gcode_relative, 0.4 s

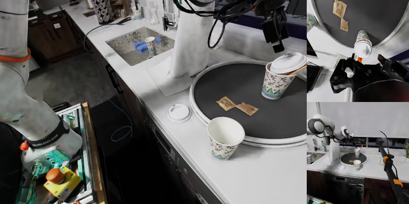R 780 -200 205, 25 -45 -86, 87 50 -1, 88. Camera 272 -489 476, 18 71 -68, 90 -39 -17

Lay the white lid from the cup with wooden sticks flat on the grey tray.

G91 G1 X0.2 Y-0.6 Z-0.6
